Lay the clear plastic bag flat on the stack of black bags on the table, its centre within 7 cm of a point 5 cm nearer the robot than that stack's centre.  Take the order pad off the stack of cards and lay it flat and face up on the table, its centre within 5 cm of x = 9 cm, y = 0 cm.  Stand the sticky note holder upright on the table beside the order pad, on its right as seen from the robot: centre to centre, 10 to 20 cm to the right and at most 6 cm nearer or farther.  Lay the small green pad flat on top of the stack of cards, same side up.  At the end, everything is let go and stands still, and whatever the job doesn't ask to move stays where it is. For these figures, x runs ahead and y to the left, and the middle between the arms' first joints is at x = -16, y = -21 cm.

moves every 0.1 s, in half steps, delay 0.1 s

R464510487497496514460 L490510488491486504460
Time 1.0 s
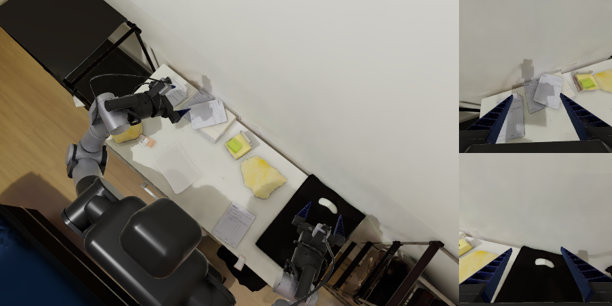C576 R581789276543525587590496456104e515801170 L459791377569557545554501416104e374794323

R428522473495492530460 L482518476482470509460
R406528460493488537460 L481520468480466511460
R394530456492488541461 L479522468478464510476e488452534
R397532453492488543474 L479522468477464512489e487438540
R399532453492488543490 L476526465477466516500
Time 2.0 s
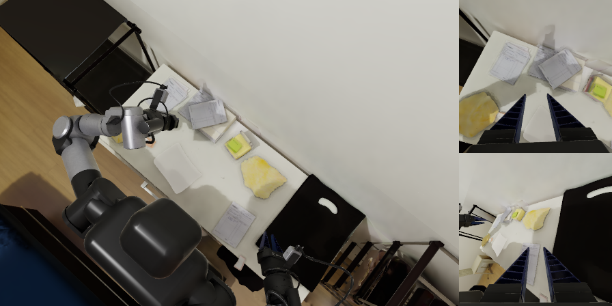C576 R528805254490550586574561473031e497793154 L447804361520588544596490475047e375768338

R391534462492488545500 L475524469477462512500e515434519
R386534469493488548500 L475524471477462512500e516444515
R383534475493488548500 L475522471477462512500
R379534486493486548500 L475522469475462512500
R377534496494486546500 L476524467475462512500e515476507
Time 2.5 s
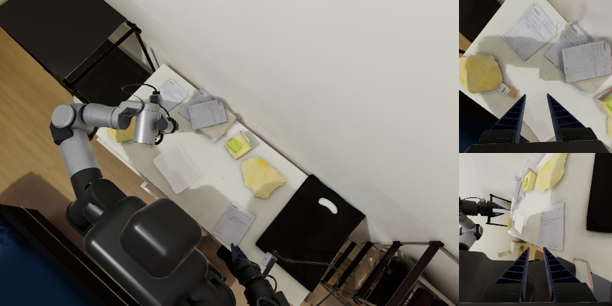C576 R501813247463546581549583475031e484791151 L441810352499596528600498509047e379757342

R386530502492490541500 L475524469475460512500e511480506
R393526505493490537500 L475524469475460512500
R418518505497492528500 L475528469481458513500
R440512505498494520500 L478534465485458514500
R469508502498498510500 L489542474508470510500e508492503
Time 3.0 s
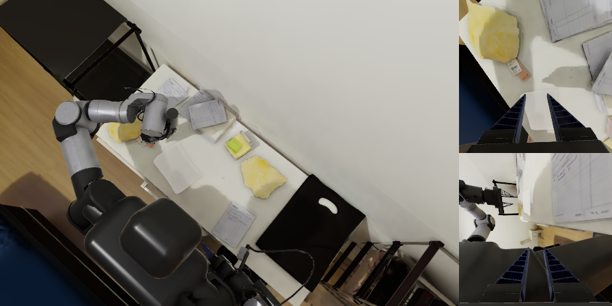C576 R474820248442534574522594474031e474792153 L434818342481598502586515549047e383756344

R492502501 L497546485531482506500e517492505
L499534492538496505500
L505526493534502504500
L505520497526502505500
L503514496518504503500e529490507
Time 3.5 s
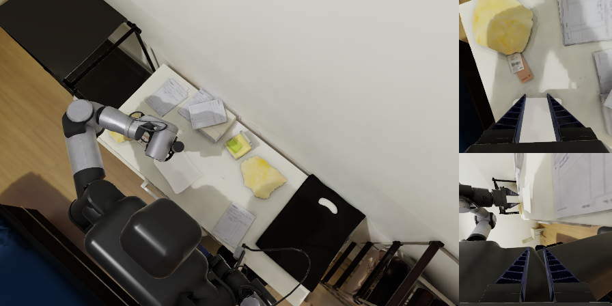C576 R473820248441533574521594474031e473792154 L434826341477593527580503559047e388758345

L502506498510502502500e515488505
hold
hold
hold
hold
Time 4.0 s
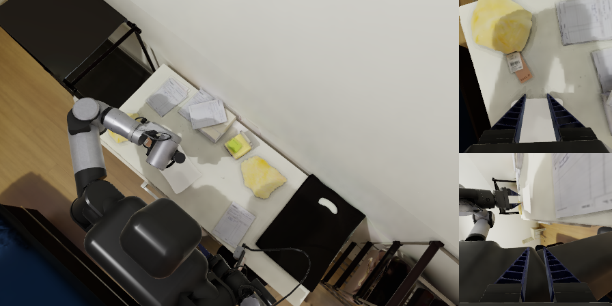C576 R473820248441533574521594474031e473792154 L434827341476591533581501559047e391757346

L500504500
L500508500
L500512500
L498514500e502474502
L498512498e504466503
L495506503
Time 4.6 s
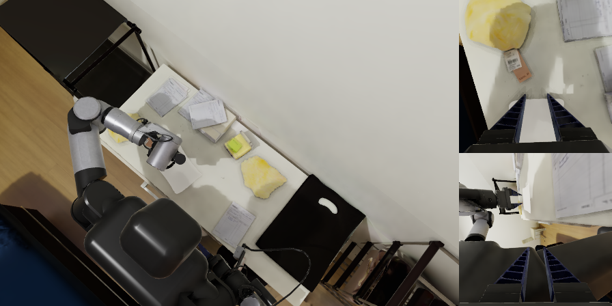C576 R473820248441533574521594474031e473792154 L435830341476592533581500558047e392755346

L498508502
L500510502
L498512500e504478501
L500500500
hold
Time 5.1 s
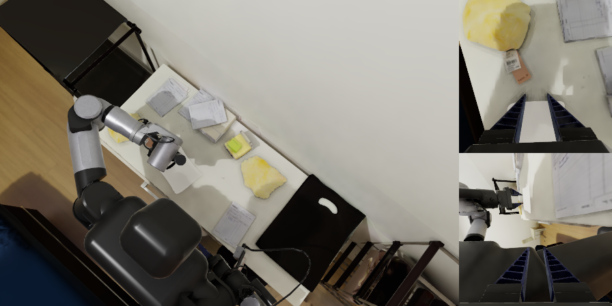C576 R473820248441533574521594474031e473792154 L435831341476591533581500558047e393752346

hold
hold
L513500484498504500500
L528498471498510498500e530506503
L544498459495520495500
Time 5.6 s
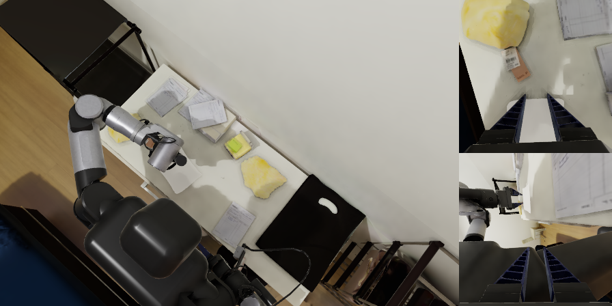C576 R473820248441533574521594474031e473792154 L437831339477592533582500557047e395751346

L549498456491524494500
L549498452489526494500
L550498450491528494500e543486500
L546498447491528496500e547482498
L542498447490526498500
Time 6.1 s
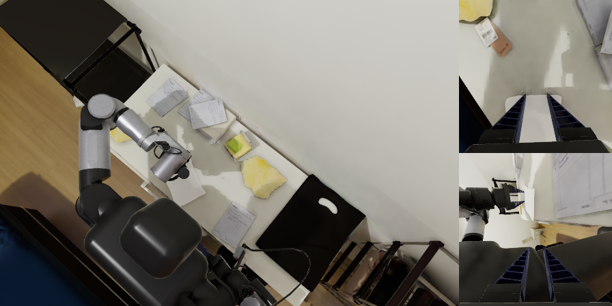C576 R473820248441533574521594474031e473792154 L450831326489595528594500535047e406751347

L539500444489526496500
L539500444489526496500
L533498441490526498500e544494494
L533498441490526498500e544490492
L522500455492520499500
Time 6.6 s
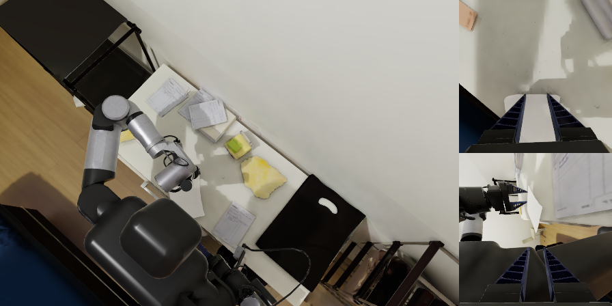C576 R473820248441533574521594474031e473792154 L459831311497598520599500511047e415750346

L515500464494516499500
L508456491496508499500
L503410517
L506434521
L507480507
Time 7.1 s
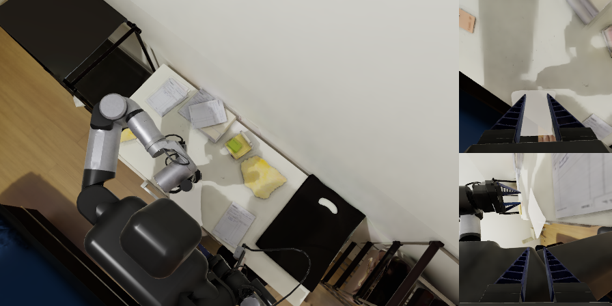C576 R473820248441533574521594474031e473792154 L461821309498599517600501505047e417745345

hold
hold
hold
R487514518 L498494522510504492487
R471530535 L498490544517506483487
R461530548 L515488574525508476493
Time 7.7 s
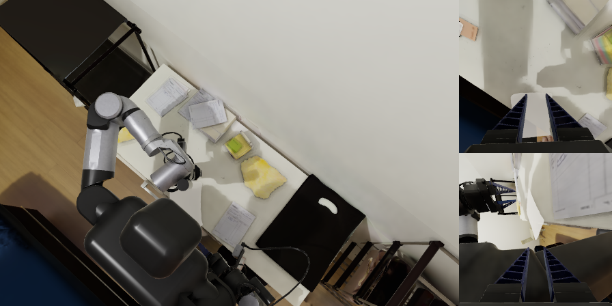C576 R471824252442534574521594473031e472794155 L461819314506597524600493503035e411742346

R458530549502502502500 L534488594527508472500
R459524545e496510509 L530488603525508472500
R462518542e509508504 L525490606521508473500
R465516538 L500494610515506472500
R467514539 L478496612509506471500
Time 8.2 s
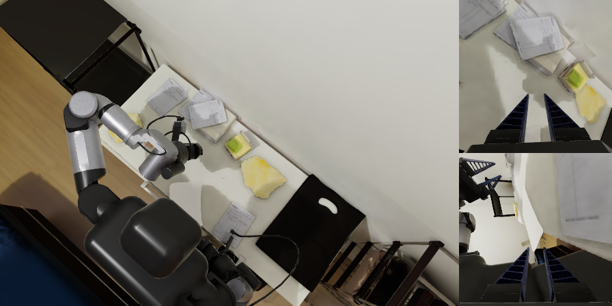C576 R462831263443534575520594473031e470797159 L470814342535583542593466490035e389738342

R477508526 L439498589502506468500
R487502514e522500492 L414498568497506463500
R497498506500500500487e529496485 L417504530488508463500
R496494499500498500487 L426504505482510464500e431440408
R498486502502500500486 L440506530476510463500e465470449
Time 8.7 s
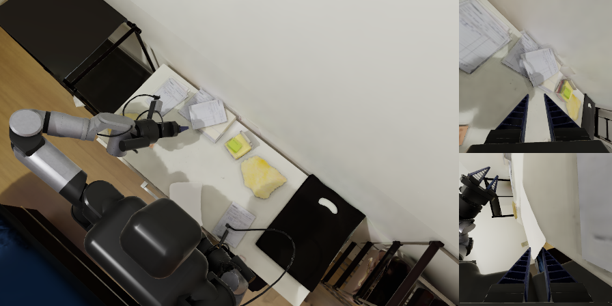C576 R459832267443534575520594473019e472799160 L456812355566567534575435484035e359728326

R498480502502500498491 L452508564474510465500
R498478500500498500493e514494490 L467510581478508465500
R498478500e518496489 L477518573477506467500
R498474502502500498491 L503530549478504474500
R498472502502500498492 L521540532482502478500
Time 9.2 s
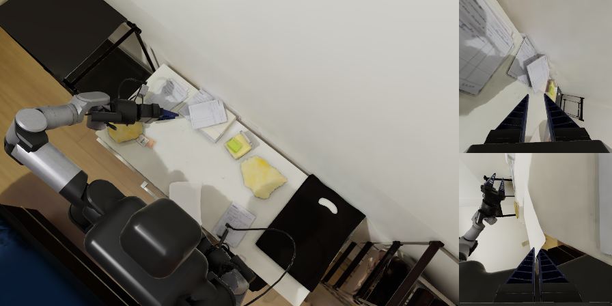C576 R459828267442534574520594473009e474799159 L451813369586549515551414495035e358731326

R502468502506500503493 L528534511485502483500
R507464507509498506494 L521532508488500490500
R505480505506498503494 L512518502495500495500
R502494502 L500510500
L496502499
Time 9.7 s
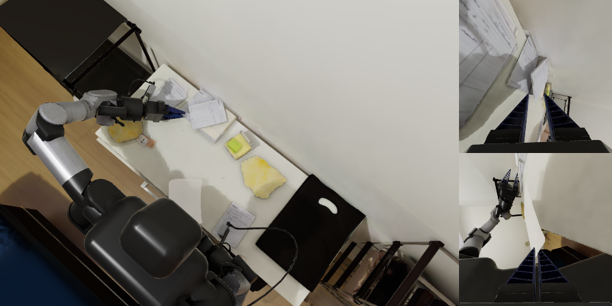C576 R460821268442529576517596476007e478799159 L456819372591540510540408503035e364741334

hold
hold
L498504500
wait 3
R540492503500502498494
R582484507498502498494
R613478496495506493494
R625468482493508493494
R633476475491512492494
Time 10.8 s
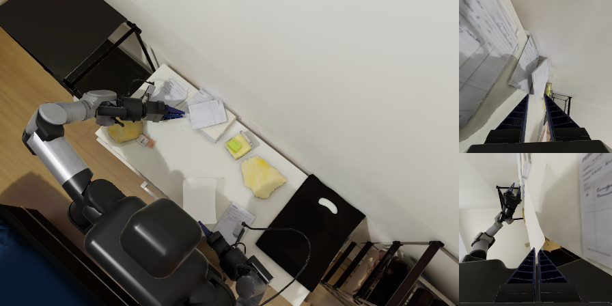C576 R479815266444532576518595473007e490800159 L456820372591540510540409503035e364741334

R637488476490516490494
R635496472489518492494
R636498470491518494494
R633498461491518494494
R630496455493518495494
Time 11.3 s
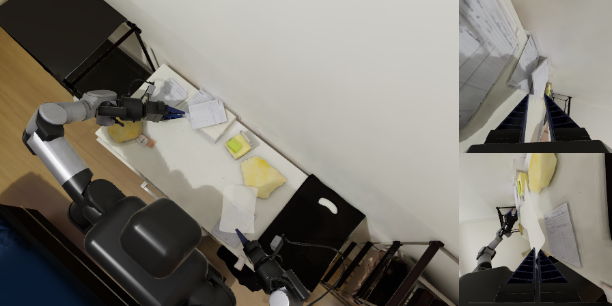C576 R513813258457542580519591462007e505795157 L456820372591540510540409503035e364741334

R627496448492518497494
R627494442492518497494
R622494435494520497494
R618494430496520497494
R614498431494518499494
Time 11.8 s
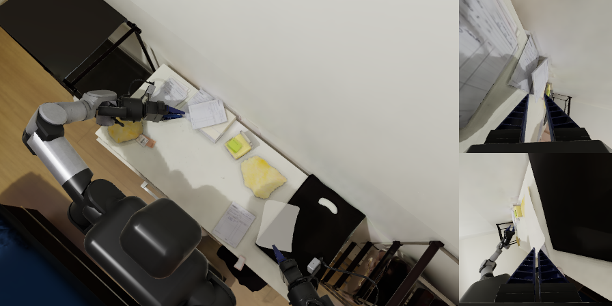C576 R542811244470547583516588455007e513788155 L456820372591540510540409503035e364741334

R612502433494516499494
R573530454498510500494
R537554476500506500494
R512560490500504502514e500502502
R505554497500502502508e498500500
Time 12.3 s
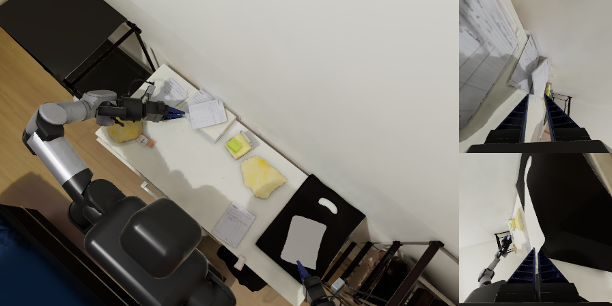C576 R561819233478550584513587452010e519785156 L456820372591540510540409503035e364741334

R499544496498500502512
R500534498500502502507
R507518485
R509508471
R514498458
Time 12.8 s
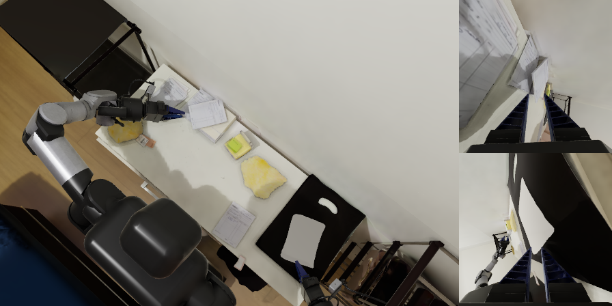C576 R561826231478550584512587452022e519785156 L456820372591540510540409503035e364741334

R516494446
R515464454e508454477
R510436465e505442470
R507446475
R503462484
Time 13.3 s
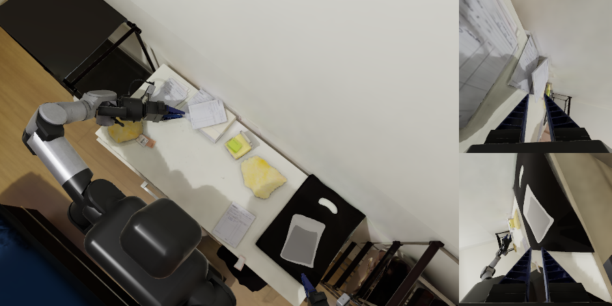C576 R564815220478550584512587452022e521776152 L456820372591540510540409503035e364741334

R501482492
R501496496e501488494
Re499490496
R498504498
hold
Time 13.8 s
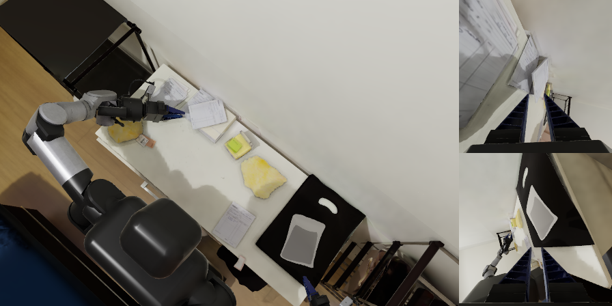C576 R564813219478550584512587452022e521773151 L456820372591540510540409503035e365742334

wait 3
L520508502
L540518503
L552516503
L550514507
L533506506
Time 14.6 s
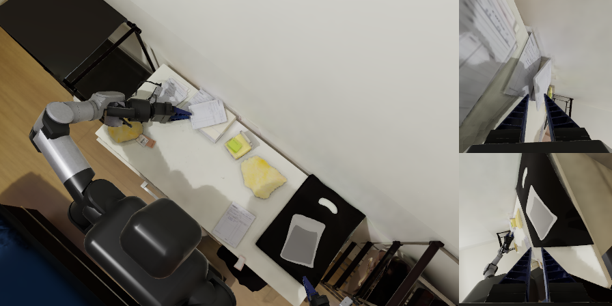C576 R564813219478550584512587452022e521773151 L465825372591541510541409504035e368746337

L518500503
L508496503500500500488
L506494501500500500488
L502490500500500498485
L502484500501502494491
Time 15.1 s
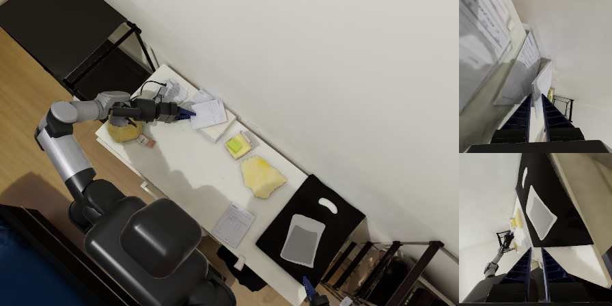C576 R564813219478550584512587452022e521773151 L467825373591541510541409504022e370747338

L502478502502500490489
L499478504502500488493
L500474500501500484487
L500470502501500482489
L500466500503500484491
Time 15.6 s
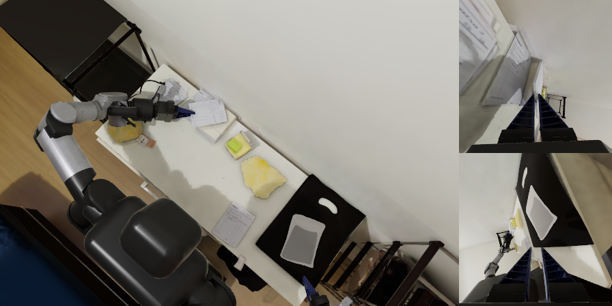C576 R564813219478550584512587452022e521773151 L467818373595529510528404503008e368748338

L500460500503500486493
L498456500501500492494
L500452502501500496495
L502468502500500498495
L504486499
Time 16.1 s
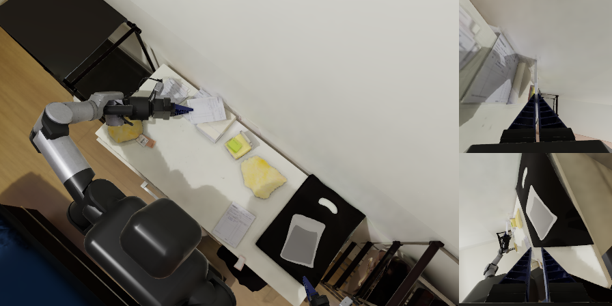C576 R564813219478550584512587452022e521773151 L467810373597523510523403502007e367746336

L502494498
L502494500
L502494500
L502492500
L502494500
hold
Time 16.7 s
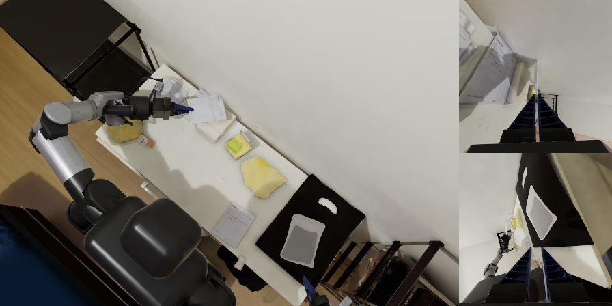C576 R564813219478550584512587452022e521774151 L467809373597523510522403502007e366744336

hold
hold
R487494528502488490532 L474500463499506504495
R473490558506478481532 L449502424501512506495
R462486585509470473518 L429510400498514510495
R456484598510466469500 L425510387496516511495
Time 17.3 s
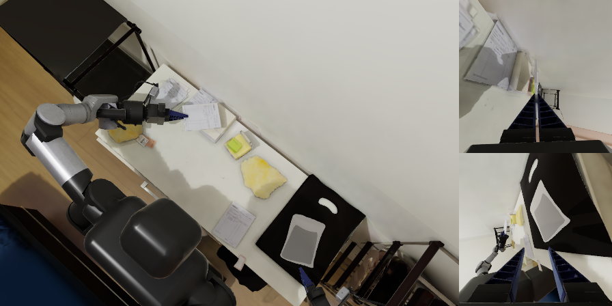C576 R560812230473550582528586457054e523775153 L458809360596526503526404499007e362739332

R451482603510462467500 L423510386498516510495
R451482603510462467500 L424510384498516510495
R451484603510462467500 L426526393496512509495
R450486605510462467500 L429542402497508506495
R450490607510462467500 L443550424497504504495
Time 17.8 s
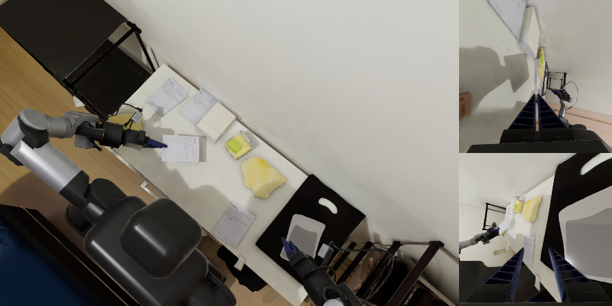C576 R547808257461552576564575481054e532778163 L439814331594533490533406494007e356729324

R448490608510462467500 L457550447
R447494610510462469500 L478544474497498514514
R447496612512462468500 L489542494499498526513
R447498614512464468500 L498534500503500527518
R445500614510464469500 L500532500504500525510
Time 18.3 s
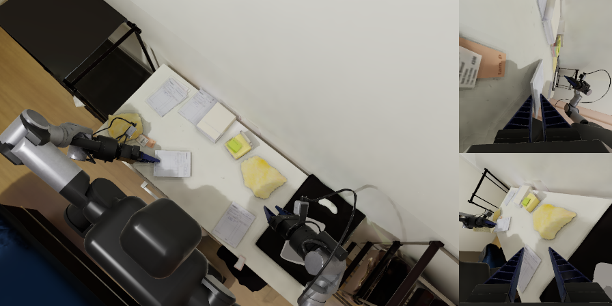C576 R534807286453558567584553513054e544779184 L433826325587548491547412495023e356729323

R447502614510464469500 L490516500501500514506
R449502615510464469500 L479502502
R449502613510464469500 L458498505
R451502615510464469500 L442496506
R449508613510466469500 L452470506
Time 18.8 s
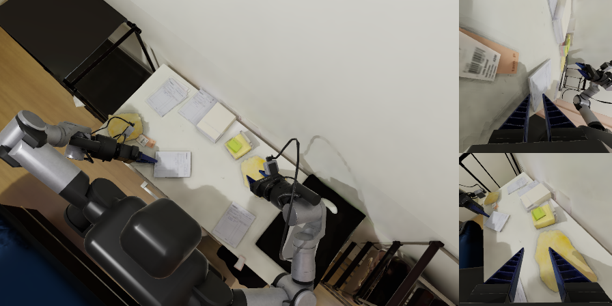C576 R519808316450566556585525546054e548779216 L427826326585552491552415493028e356725320

R449512611508468469500 L471444503e513442474
R451526591507472473500 L490444500e516448479
R454538573506476477500 L496460497
R465540548503482484500 L498480498
R473532534502488488500 L498496500
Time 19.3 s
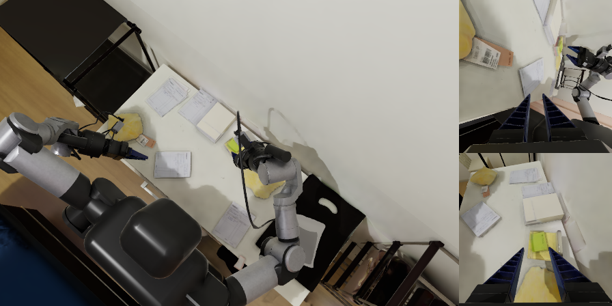C576 R507815337452573549574503567054e541777240 L423815326584553491553415494028e357716316

R493518517501496494500
R499504504
R506498501
R504498501
R504498501
R504498501
R504498501
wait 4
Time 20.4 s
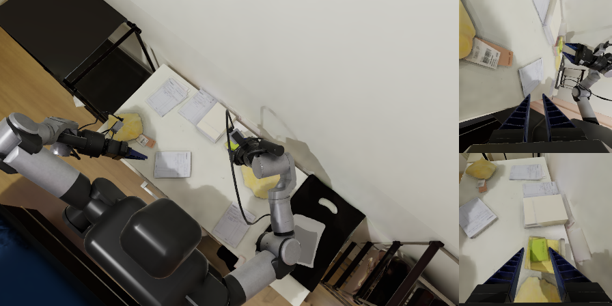C576 R505818340453574548572500569054e539777244 L423815326584553491553415494028e357715315

R502506500
R504512501
R504514499
R502516498
R504516499
R504516499
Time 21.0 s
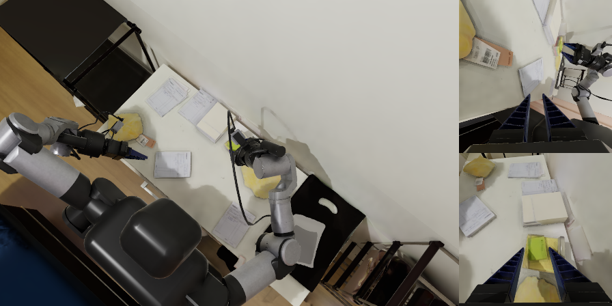C576 R506820340453574548572500569054e539778244 L423815326584553491553415494028e357715315

R502516500
R498514500
R498514500
R498514500
R498514500
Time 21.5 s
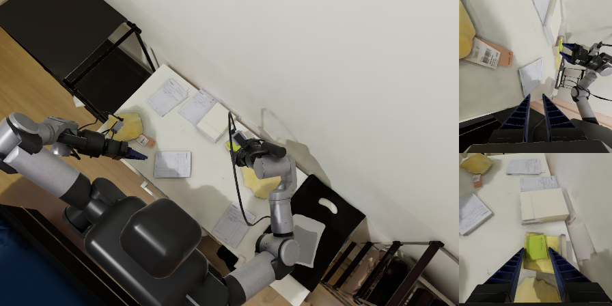C576 R506822340453574549572500569054e538779243 L423815326584553491553415494028e357715315

R500500500
R500500500500500500500
hold
hold
R498500500500500500489
